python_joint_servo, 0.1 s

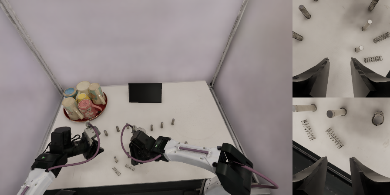R joints 58 87 56 -25 -1 41, 169 12 82, 28 48 -83, 35 -86 -37, 39. L joints -9 49 38 -29 36 26, 222 181 149, 48 -68 -56, -81 -58 2, 36. Camera -105 -46 859, 66 -1 -75, -5 -100 -3
right.servo_j([1.005, 1.516, 0.972, -0.445, -0.021, 0.708])
right.gripper.move(0.039)
left.servo_j([-0.164, 0.849, 0.656, -0.510, 0.626, 0.457])
left.gripper.move(0.036)

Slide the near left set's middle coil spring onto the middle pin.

right.servo_j([1.077, 1.455, 0.842, -0.173, 0.097, 0.526])
right.gripper.move(0.038)
left.gripper.move(0.037)
